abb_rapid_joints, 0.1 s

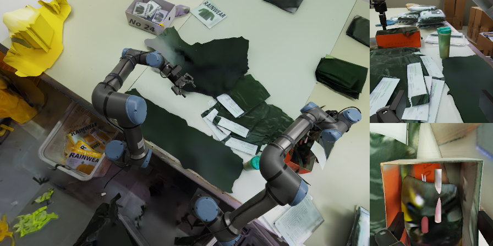R joints -108 -142 -43 -86 90 -24, 738 -689 141, -1 0 -100, 8 -100 0, 88. L joints -72 -109 -92 -124 33 149, 531 104 265, -17 -94 -31, -98 18 0, 88. Camera 14 -164 1334, 29 17 -94, 52 -86 0
T_ROB_R: MoveAbsJ [-108.3,-141.6,-43.2,-85.7,90.1,-23.8], vmax, fine, tool0;
T_ROB_R: g_MoveTo 87.5;
T_ROB_L: MoveAbsJ [-72.1,-109.4,-92.4,-123.6,33.2,148.9], vmax, fine, tool0;
T_ROB_L: g_MoveTo 87.6;

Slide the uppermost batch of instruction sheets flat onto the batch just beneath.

T_ROB_R: MoveAbsJ [-108.3,-141.5,-42.5,-86.2,90.1,-23.8], vmax, fine, tool0;
T_ROB_R: g_MoveTo 87.6;
T_ROB_L: g_MoveTo 87.5;
